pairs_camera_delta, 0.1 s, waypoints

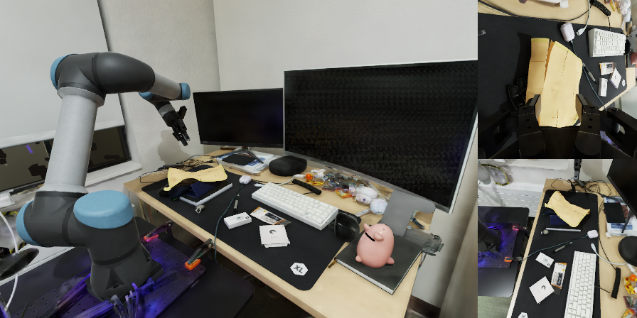R -260 -92 1152, 55 82 -14, 40 -41 -82, 44. Camera 506, -6 -94 -34

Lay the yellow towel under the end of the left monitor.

position x=-35 y=+34 z=-1 rotation rx=+3.1 ry=-11.5 rz=-6.5 grip=-1
